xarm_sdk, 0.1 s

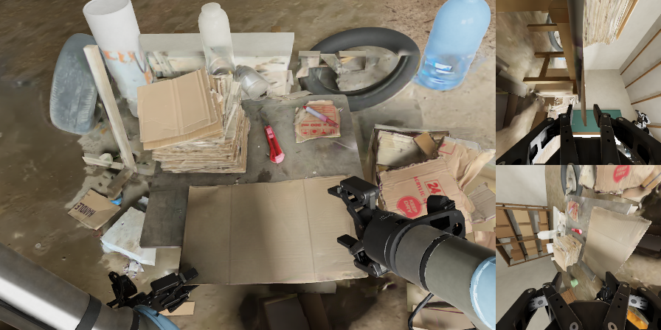R 354 -61 290, 66 49 -57, -55 -20 -81, 88. L 346 248 1, 61 -79 0, 0 0 100, 45. Camera 0 6 864, 62 13 -77, 8 -99 -10
right.set_servo_cartesian([354.4, -60.8, 289.6, -125.1, 8.0, -59.4])
right.set_gripper_position(850)
left.set_servo_cartesian([346.1, 247.7, 1.4, 90.0, 0.0, 37.7])
left.set_gripper_position(432)

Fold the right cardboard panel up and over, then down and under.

right.set_servo_cartesian([354.3, -60.8, 289.5, -125.1, 7.9, -59.4])
right.set_gripper_position(847)
left.set_servo_cartesian([335.5, 260.9, 1.5, 89.9, 0.0, 37.7])
left.set_gripper_position(825)
